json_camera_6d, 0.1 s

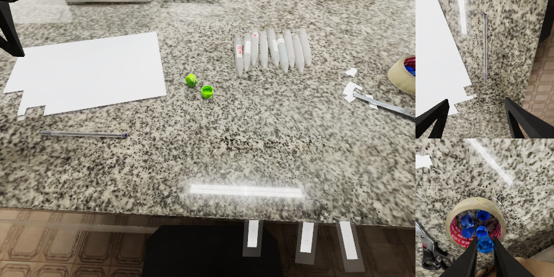R 415 -150 324, 0 51 86, 76 -56 33, 20. L -238 -78 204, -1 49 87, -4 87 -49, 69. Base. Camera 258, 1 -50 -87
{"right": {"position": [0.415, -0.150, 0.324], "rotation": [-0.654, -0.651, 0.385, 0.757, -0.563, 0.333], "gripper": 0.020}, "left": {"position": [-0.238, -0.078, 0.204], "rotation": [0.999, 0.039, -0.012, -0.040, 0.871, -0.489], "gripper": 0.069}, "base": [0.000, 0.000, 0.000]}

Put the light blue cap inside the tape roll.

{"right": {"position": [0.416, -0.153, 0.327], "rotation": [-0.651, -0.662, 0.371, 0.759, -0.567, 0.321], "gripper": 0.000}, "left": {"position": [-0.238, -0.078, 0.204], "rotation": [0.999, 0.040, -0.012, -0.041, 0.872, -0.488], "gripper": 0.070}, "base": [0.000, 0.000, 0.000]}
